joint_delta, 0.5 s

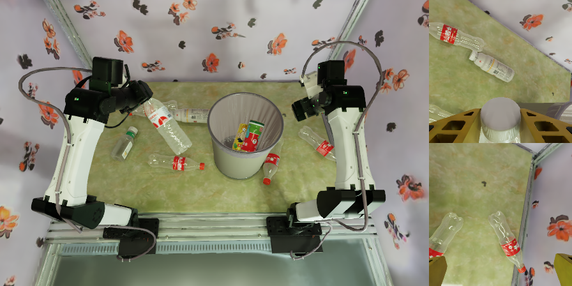R joints -2 80 98 -72 11 -24, 327 -345 326, 57 -20 -80, 20 -91 37, 90. L joints -15 78 104 -68 3 -42, 329 214 380, 70 -22 -68, 24 -82 52, 29. Camera -180 -1 942, 51 -1 -86, -2 -100 0

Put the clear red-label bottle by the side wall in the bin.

R434624552436466353501 L428521630556479570495
